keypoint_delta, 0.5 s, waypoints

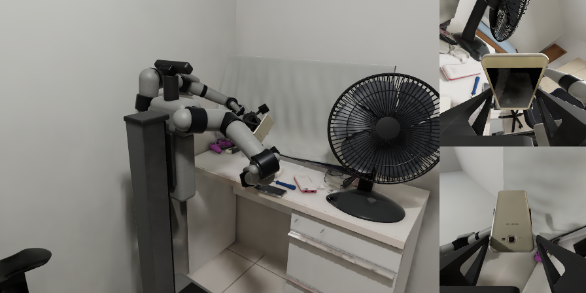R 175 505 1454, 9 -56 82, 55 72 43, 88. L 203 456 1498, 47 15 -87, -55 -72 -42, 78. Camera 715, 0 34 94, 100 0 0

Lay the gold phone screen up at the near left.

R499511485497496498502503501 L492497515506508504495494496
